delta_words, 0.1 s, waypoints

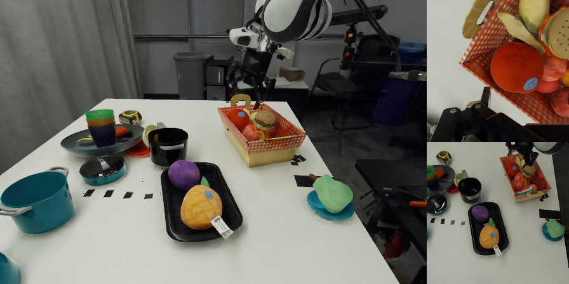R 93 252 714, -21 97 16, 75 26 -60, 88. Camera 399, 0 48 88, 100 0 0

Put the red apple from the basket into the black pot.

R right 4 up 12 away 5 tipaway 2 ccw 5 tipleft 2
